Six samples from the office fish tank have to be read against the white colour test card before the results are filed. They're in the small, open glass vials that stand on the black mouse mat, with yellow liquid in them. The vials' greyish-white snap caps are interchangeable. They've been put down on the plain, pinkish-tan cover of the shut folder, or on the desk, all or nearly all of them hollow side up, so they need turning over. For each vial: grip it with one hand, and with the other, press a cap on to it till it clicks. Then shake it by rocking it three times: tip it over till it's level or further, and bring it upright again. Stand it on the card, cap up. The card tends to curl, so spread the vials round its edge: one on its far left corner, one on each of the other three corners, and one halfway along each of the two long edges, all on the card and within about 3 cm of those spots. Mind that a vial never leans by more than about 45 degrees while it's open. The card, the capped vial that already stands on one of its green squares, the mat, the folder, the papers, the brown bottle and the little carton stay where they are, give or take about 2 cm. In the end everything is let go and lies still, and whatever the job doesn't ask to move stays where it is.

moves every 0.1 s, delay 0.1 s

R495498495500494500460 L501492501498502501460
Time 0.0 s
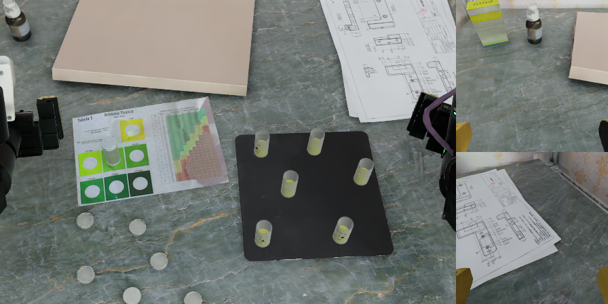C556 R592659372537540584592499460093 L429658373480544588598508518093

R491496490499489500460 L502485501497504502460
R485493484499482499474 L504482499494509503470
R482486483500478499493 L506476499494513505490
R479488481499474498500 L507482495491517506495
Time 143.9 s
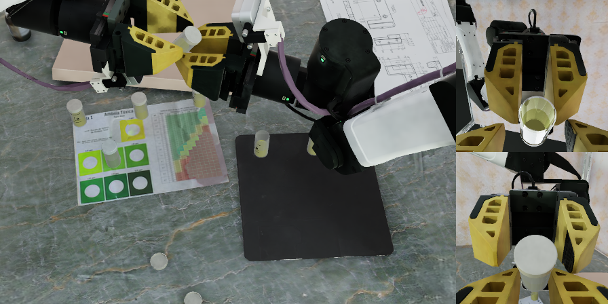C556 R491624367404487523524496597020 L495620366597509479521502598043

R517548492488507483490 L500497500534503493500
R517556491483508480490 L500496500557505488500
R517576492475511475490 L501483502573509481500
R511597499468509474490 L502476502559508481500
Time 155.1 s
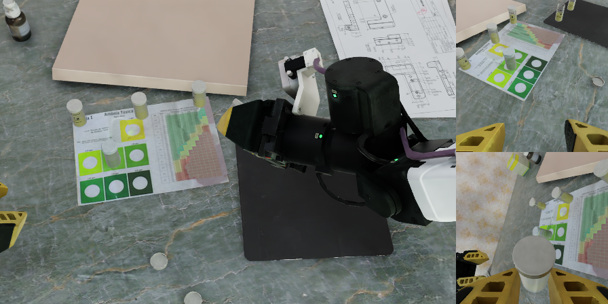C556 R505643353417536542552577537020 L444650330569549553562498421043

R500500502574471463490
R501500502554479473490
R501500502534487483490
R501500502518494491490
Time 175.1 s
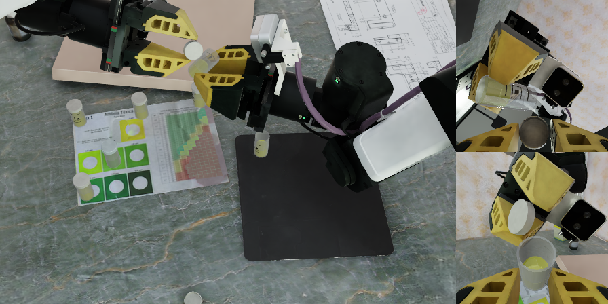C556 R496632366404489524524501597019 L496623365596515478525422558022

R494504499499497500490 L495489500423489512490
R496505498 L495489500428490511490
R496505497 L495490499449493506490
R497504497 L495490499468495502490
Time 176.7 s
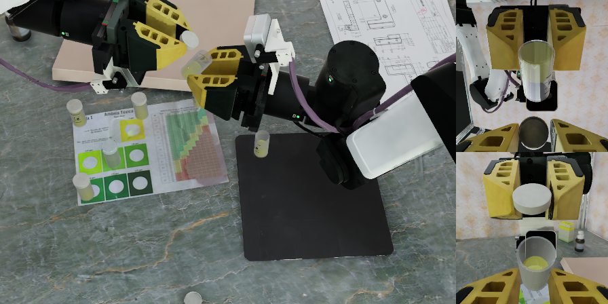C556 R494633366403489521521502598019 L495621365597511479521502598022

L500498499
L500498499
L500498499
L500498499
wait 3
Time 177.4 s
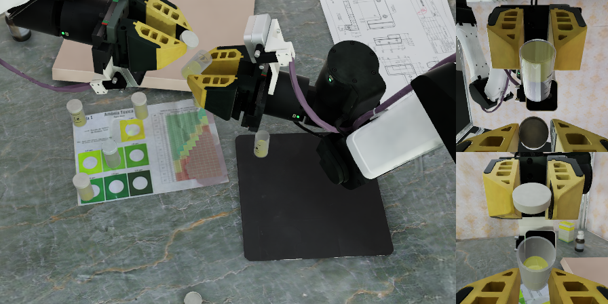C556 R494633366403489521521502598019 L495621365597511479521502598022

hold
hold
L500502500
L500502500
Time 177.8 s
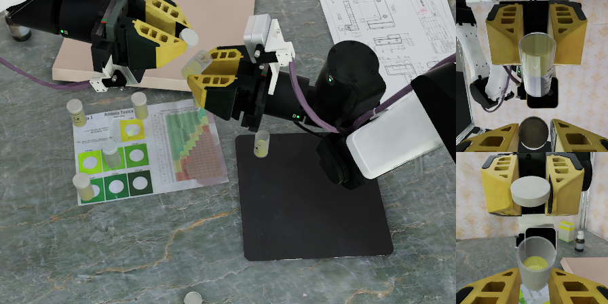C556 R494633366403489521521502598019 L495620365597511479521501598022

L500502500
hold
R500496500502502499490 L500502500500500500506
R499492500504503499490
R497489501504503499490
R495486501503503499490
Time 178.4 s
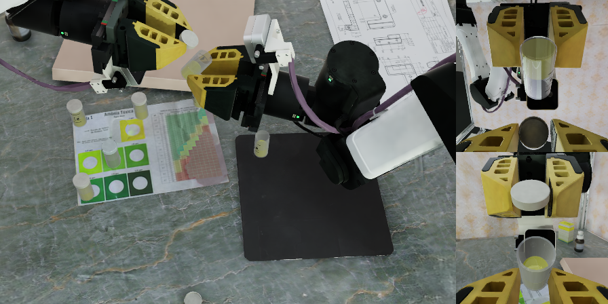C556 R494633366403489521521501598019 L495620365597511479521501598022

R494484502502502499490
R493484504
R492484506
R490483507502503500490
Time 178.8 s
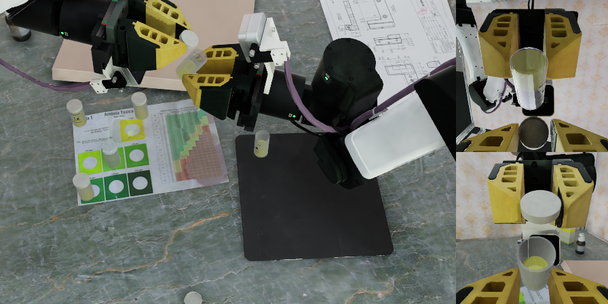C556 R493631365403489521521500598019 L495620365597511479521501598022

R490481507503503500490
R491481507503503500490
R495481507503502500490
R499481506503502500490
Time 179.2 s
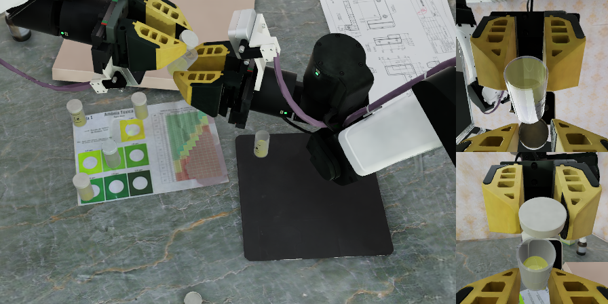C556 R490630366403490521521501598019 L495620365597511479521501598022

R501481505503502501490
R502480504503502501490
R502480504504502501490 L500501501
R502478505505503502490 L499503501499500501500
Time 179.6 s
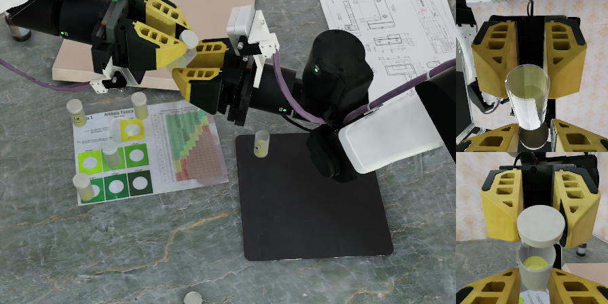C556 R490629366403491521521501598019 L495620365597510479521501598022

R503476505506503502490 L499504501
R503475505507503503490 L499505502499500502500
R503474504507503502490 L499506502499500503500
R503475504507502501490 L499507502498500503500
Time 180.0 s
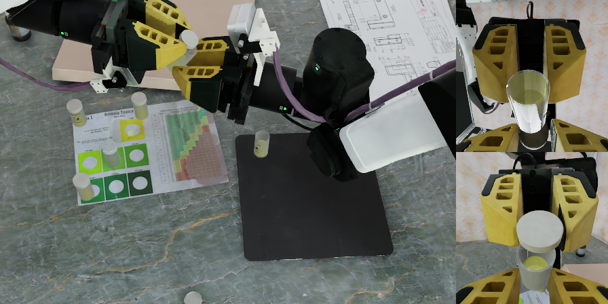C556 R490629366403490522522501598019 L495620365597510479521500598022

R503475504506502501490 L499507502498500503500
R503475504506502501490 L499507502498500503500
R502476504507502503490 L499507503498500503500
R502477504507502504490 L499507503498500503500
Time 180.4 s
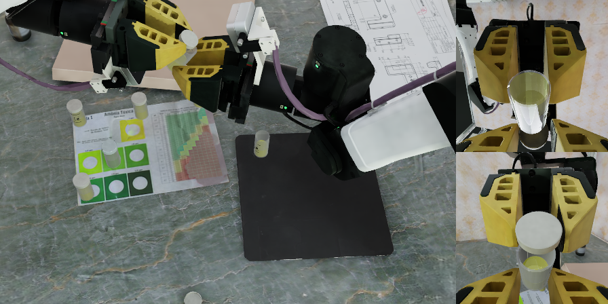C556 R490628366403491522522501598019 L495620365597510479521500598022

R502477504507502504490 L499507503498500503500
R502478504507502504490 L499507503
R502479505506502503490 L499508503
R502479505506502503490 L499508502
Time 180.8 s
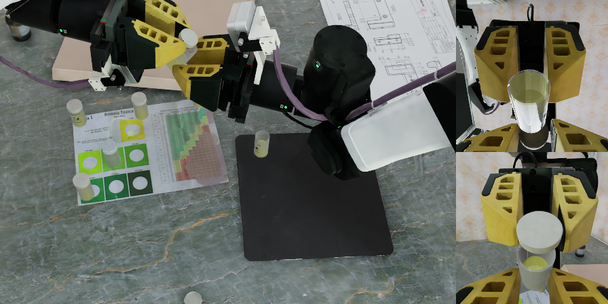C556 R490628366403491522522500598019 L495620365597512479521501598022

R502479505506502503490 L499508502
R502479504506502503490 L500507502
R502478504506502504490 L500506502
R501478503506502504490 L500506501
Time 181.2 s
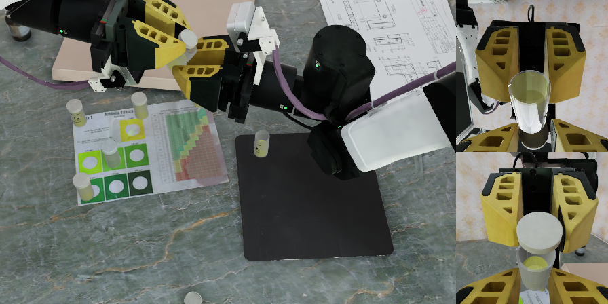C556 R490628366403491522522501598019 L495620365597511479521502598022

R501479502506501504490 L500505501
R501480502506501503490 L500506501
R501481502506501503490 L500507501
R501482501506501503490 L500507500
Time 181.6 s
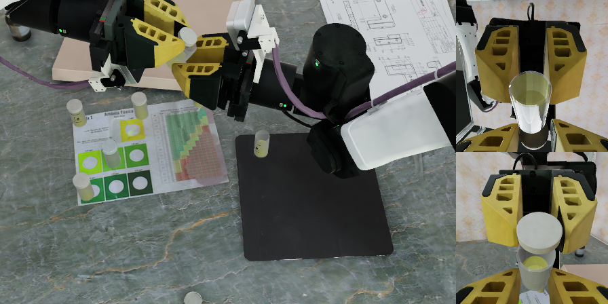C556 R490628366403491522522500598019 L495619365597510479521502598022

R501484500505501503490 L501508500
R501485500505501503490 L501508500500500503500
R502492498503500502490 L499507501
R501496498503500501490 L499507499
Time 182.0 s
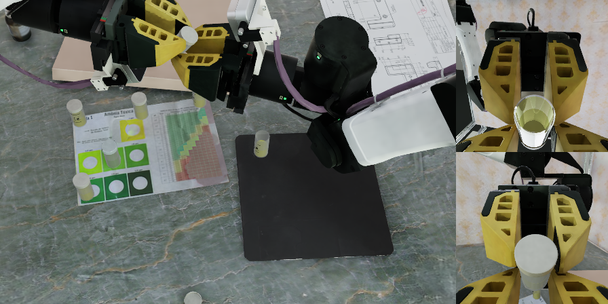C556 R490624367403489523524499597019 L495619366597509479521501598022

R500496497503499501490 L499506499499500503500
R500496496503499502490 L499506498499500503500
R500496497503499501490 L499506498499500503500
R501496497503499501490 L499506498499500503500
R501496497503499501490 L499506498499500503500
R500496497503499501490 L499506498499500503500
R500496497503499501490 L499506498499500503500
R500496497503499501490 L499506498499500503500
R501496497503499501490 L499506498499500503500
R500500497501499501490 L500503498499500502514
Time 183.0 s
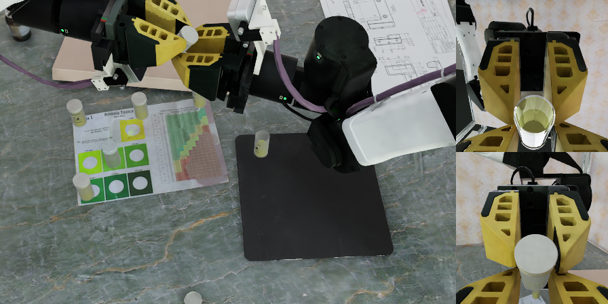C556 R490624367403489524524499597019 L495619366597509479521500598022

R500505497500499500490 L501500497499500501500
R499508497 L501500497
R498510497497498498490 L500501496499500502494
R497510496497498498490 L500501496498500502509
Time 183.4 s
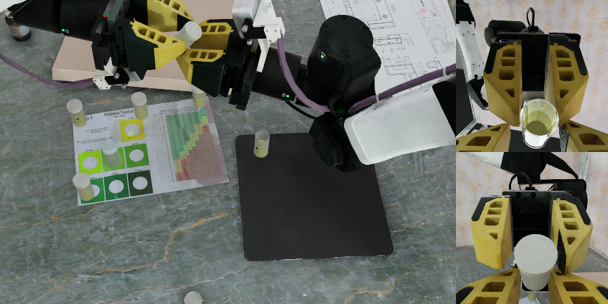C556 R491623368404488525525497597019 L495619366597507479521499598034

R497510496497499498490 L500501495498500503511
R500514496497499498490 L500501495498500503508
R502518495496499498490 L501501495498500503500
R507525494495500495490 L501501495498500503500
